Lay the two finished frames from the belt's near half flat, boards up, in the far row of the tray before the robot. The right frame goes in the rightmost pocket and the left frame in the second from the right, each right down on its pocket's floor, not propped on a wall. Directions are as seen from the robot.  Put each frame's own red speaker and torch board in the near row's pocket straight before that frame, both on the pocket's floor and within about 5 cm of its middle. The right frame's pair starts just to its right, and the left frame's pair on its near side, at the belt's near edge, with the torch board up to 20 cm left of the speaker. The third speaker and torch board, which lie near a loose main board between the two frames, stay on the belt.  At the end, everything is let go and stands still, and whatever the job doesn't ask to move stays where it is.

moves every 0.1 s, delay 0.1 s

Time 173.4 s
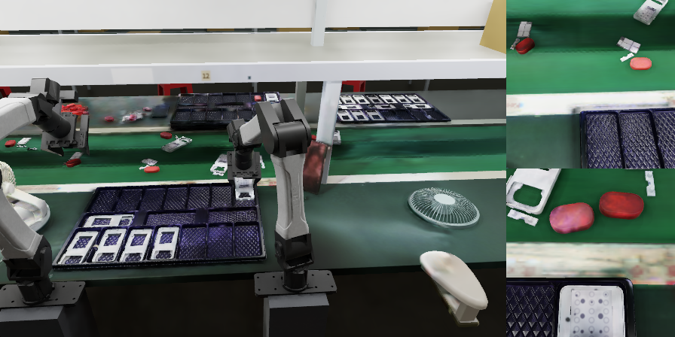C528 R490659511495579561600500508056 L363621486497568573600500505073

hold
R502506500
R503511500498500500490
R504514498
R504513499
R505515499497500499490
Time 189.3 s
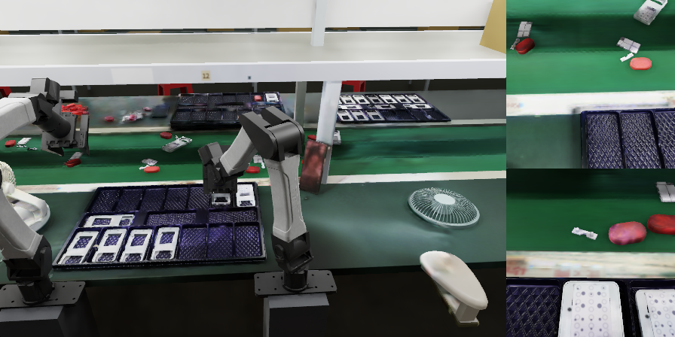C528 R471663506492554584600501509056 L363621486497568573600500505073

R502509501499502499490
R501504502
hold
hold
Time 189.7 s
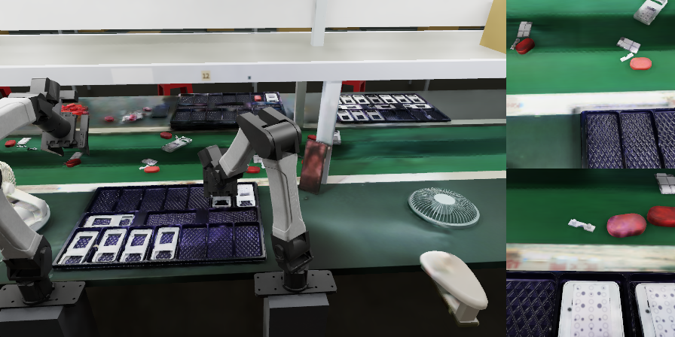C528 R472666506494555583600499508056 L363621486497568573600500505073

hold
hold
hold
R499499501500500500514
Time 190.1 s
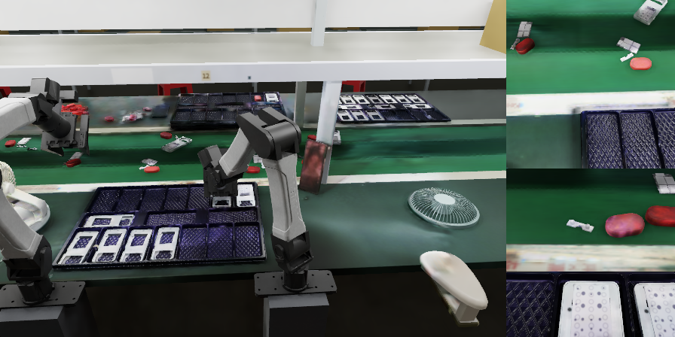C528 R472666506494555583600499507056 L363621486497568573600500505073

R500499501500500500507
R499498501500500500506
R499498500
R499498501
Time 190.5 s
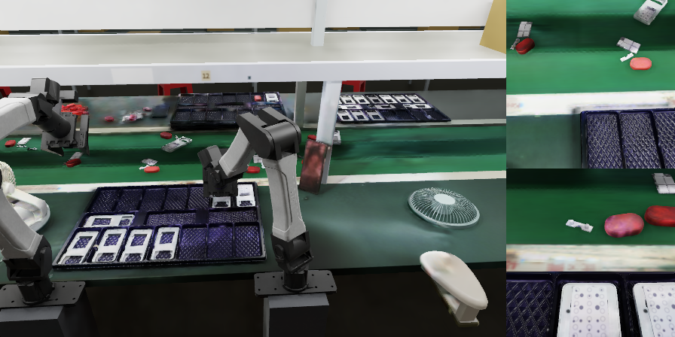C528 R472666506495555583600499507061 L363621486497568573600500505073

R499498501
R499498501
R499490500
R499481501
R500466505502501501500
R501450509504503503500
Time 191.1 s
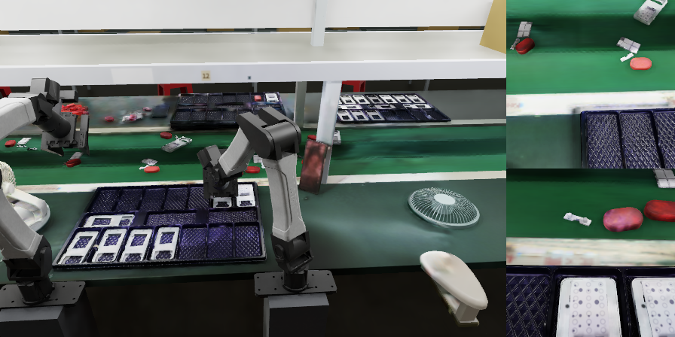C528 R473666504496559581600496507061 L363621486497568573600500505073

R510449522507509504500
R518453534509514505500
R523467533507516504500
R531479533505518503500
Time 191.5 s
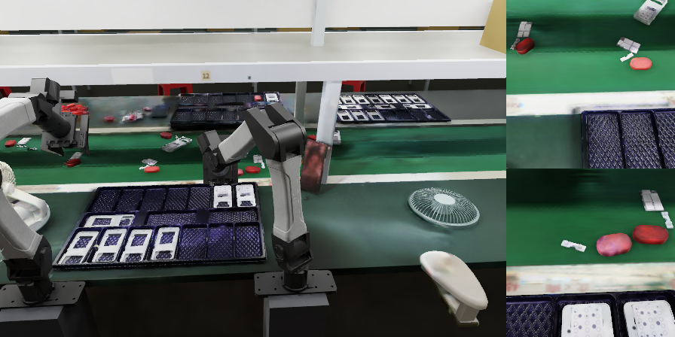C528 R475654511502555583600499498061 L363621487497568573600500505073

R531488535504519503500
R529494533503518502500
R531499532503518501505
R533498532503519501505
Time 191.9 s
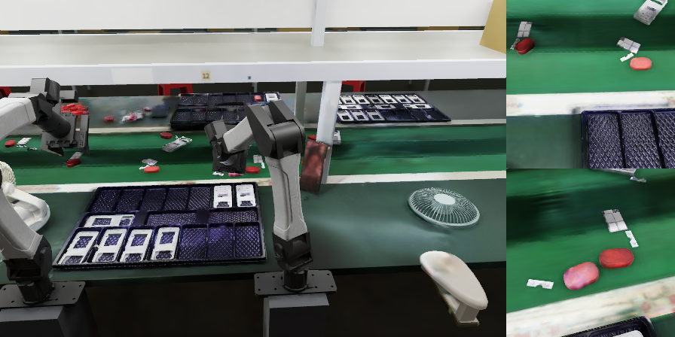C528 R482651522516553583598501481063 L363621487497568573600500505073

R533497532503518501500
R536496532504519501500
R537496532504518501500
R539498532504519501500
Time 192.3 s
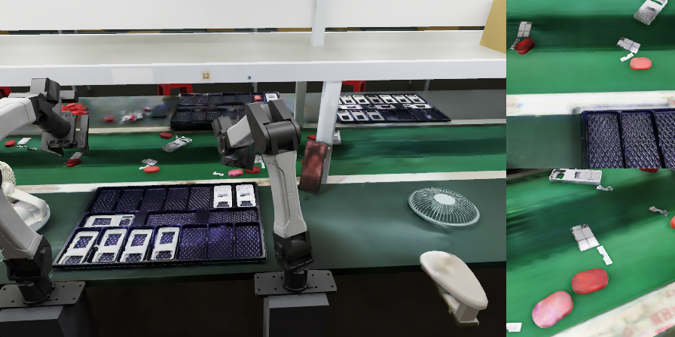C528 R491651532530551580593503463066 L363621487497568573600500505073

R529498523503514500500
R530498522503513500508
R532498523503514500508
R539498528503516500500
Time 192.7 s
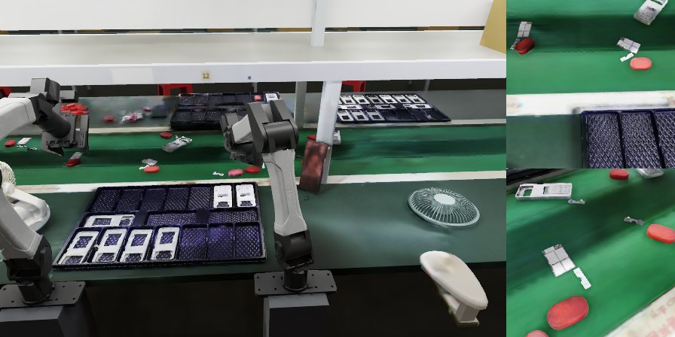C528 R499651540541550577587504451075 L363621487497568573600500505073

R534499521503513500500
R534499521503513500500
R535498522503513500500
R539498527503514500500
